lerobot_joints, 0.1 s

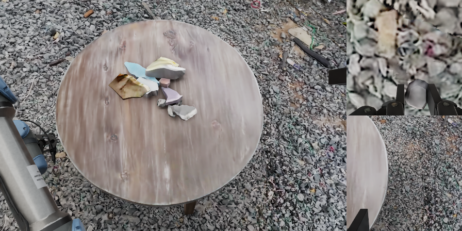R joints -71 -54 -112 -77 82 16, 374 -383 855, 47 1 -88, 0 -100 -1, 88. L joints -59 -166 -107 4 90 108, 487 464 49, 0 -1 -100, -98 -21 0, 24. Camera 15 18 1409, 45 -6 -89, -3 -100 6
{"right_j1.pos": -71.3, "right_j2.pos": -53.9, "right_j3.pos": -112.2, "right_j4.pos": -76.6, "right_j5.pos": 81.7, "right_j6.pos": 16.0, "right_grip.pos": 100, "left_j1.pos": -59.1, "left_j2.pos": -166.4, "left_j3.pos": -107.5, "left_j4.pos": 4.1, "left_j5.pos": 89.6, "left_j6.pos": 107.9, "left_grip.pos": 28}

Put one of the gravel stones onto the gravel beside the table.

{"right_j1.pos": -71.3, "right_j2.pos": -53.9, "right_j3.pos": -112.2, "right_j4.pos": -76.6, "right_j5.pos": 81.7, "right_j6.pos": 16.0, "right_grip.pos": 100, "left_j1.pos": -59.0, "left_j2.pos": -167.1, "left_j3.pos": -107.1, "left_j4.pos": 4.3, "left_j5.pos": 89.6, "left_j6.pos": 107.9, "left_grip.pos": 0}
